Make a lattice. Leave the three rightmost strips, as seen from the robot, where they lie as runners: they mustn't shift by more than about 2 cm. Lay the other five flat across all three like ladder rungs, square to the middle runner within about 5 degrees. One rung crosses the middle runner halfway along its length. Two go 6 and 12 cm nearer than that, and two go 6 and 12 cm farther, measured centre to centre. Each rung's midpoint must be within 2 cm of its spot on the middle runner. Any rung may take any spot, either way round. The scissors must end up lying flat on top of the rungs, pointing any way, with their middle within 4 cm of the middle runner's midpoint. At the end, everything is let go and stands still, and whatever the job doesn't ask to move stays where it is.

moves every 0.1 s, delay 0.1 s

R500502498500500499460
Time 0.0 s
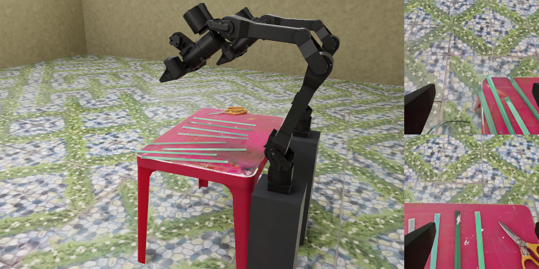C522 R519564604431566530539499592087 L473558498427561531538499592086

R500505496499500498460
R498516488497498494464
R498525481495497490486
R497538470493496484506
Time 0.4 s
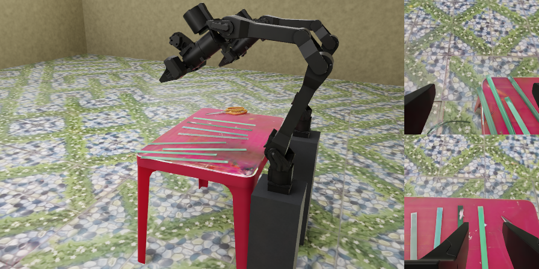C522 R519568600435571527537499593033 L473558498427561531538499592086

R496545464492495481500
R496550461492495479500
R496551460492495479500
R496551460492495478500
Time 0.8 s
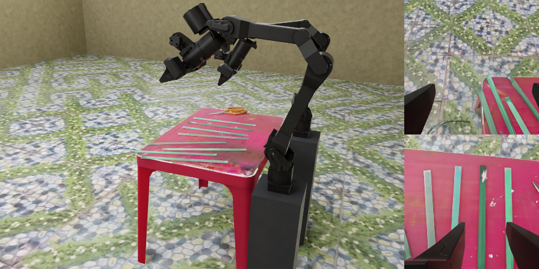C522 R518587586455588515530500595035 L473558498427561531538499592086

R496549460493495478500
R496548461494495479500
R496548461494495479500
R497540469495496483500
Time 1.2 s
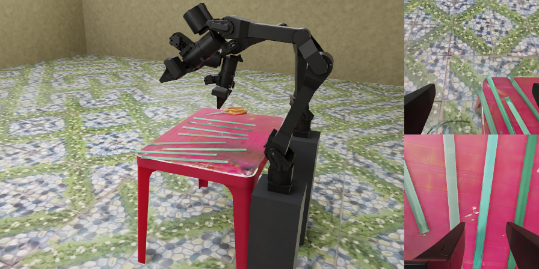C522 R517606570483599504524500597035 L473558498427561531538499592086

R498531475496497486500
R498518485498498492500
R499509493499499496500
R499503498
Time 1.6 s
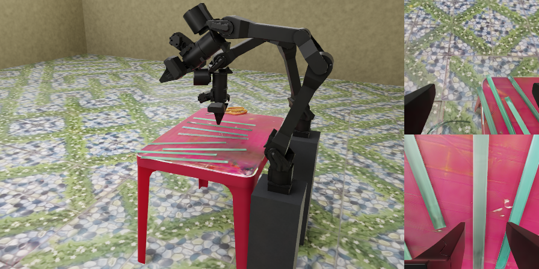C522 R517617561500600499520501598035 L473558498427561531538499592086

hold
hold
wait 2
R500504500
R501508500
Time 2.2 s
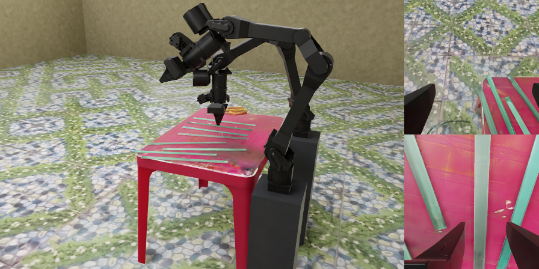C522 R517618561500600499520501598035 L473558498427561531538499592086

R502515500
R502520500
R501522499
R501523500
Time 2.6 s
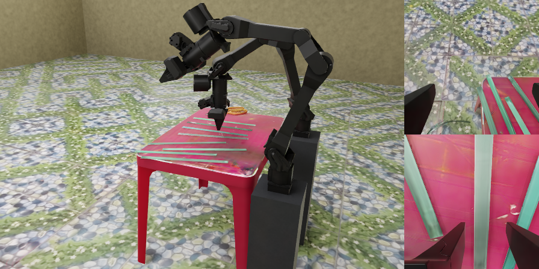C522 R517624561500600499520501598035 L473558498427561531538499592086

R501520500
R501517500
R500511500
R501507500
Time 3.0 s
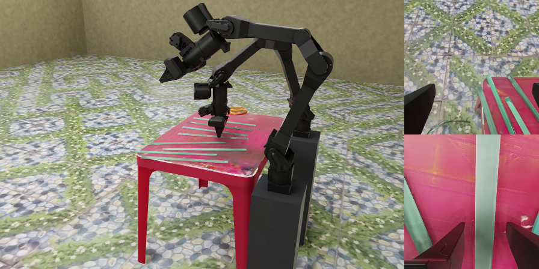C522 R518631561500600499520501598035 L473558498427561531538499592086

R501502500
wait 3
R501500500
R501498500
R500499500500500500464
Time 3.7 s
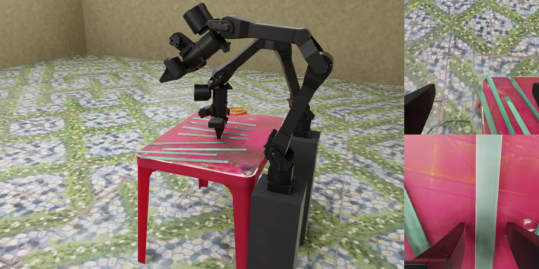C522 R518632561500600499520501598035 L473558498427561531538499592086

R500499500500500500464
R499499500500500500479
R499499500500500500488
R499499500500500501488
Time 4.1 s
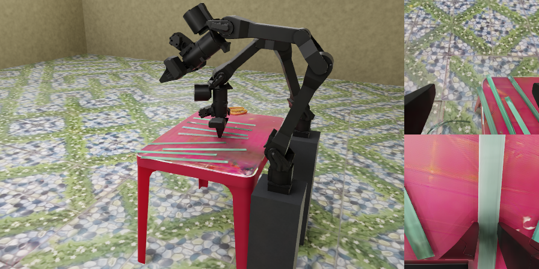C522 R518632561501600499520501598013 L473558498427561531538499592086

R499500500500500501488
R500496500
R500492501
R499483501
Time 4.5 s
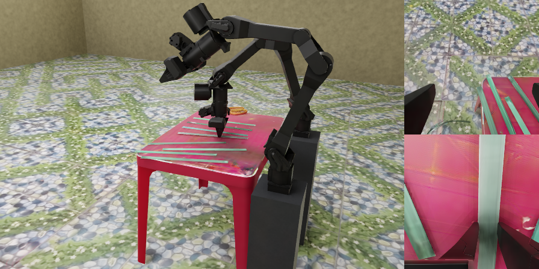C522 R518631561500600499520501598013 L473558498427561531538499592086

R499477501500501500490
R494474505500508500490
R491477510500514500490
R484485518499524500490
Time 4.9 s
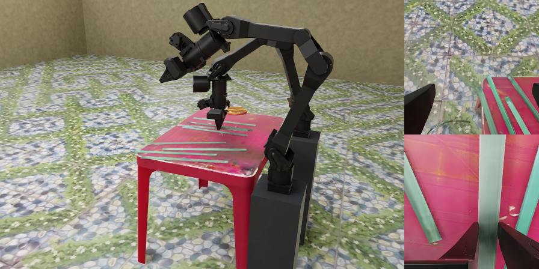C522 R516623562501600499527501596013 L473558498427561531538499592086

R480493522498531500490
R477498525498536501490
R476500526498537501490
R475501527498538501490
